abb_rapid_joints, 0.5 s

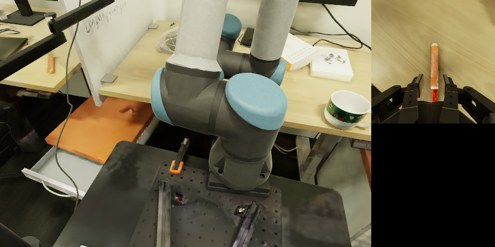R joints -192 -62 152 -200 -72 -40, 126 -409 520, 23 -39 -89, -86 -51 0, 32. Camera 82 366 1053, 10 -70 -71, -99 -14 0
MoveAbsJ [-192.4,-61.9,152.2,-200.4,-71.9,-39.7], vmax, fine, tool0;
g_MoveTo 32.2;

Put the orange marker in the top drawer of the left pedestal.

MoveAbsJ [-189.7,-55.1,148.4,-204.7,-73.1,-36.7], vmax, fine, tool0;
g_MoveTo 31.6;
